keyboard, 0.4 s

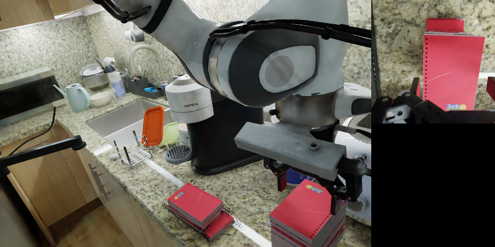R 148 349 333, 0 100 0, -65 0 76, 88. Camera 498, -9 43 90, 98 20 0

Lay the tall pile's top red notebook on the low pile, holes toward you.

-
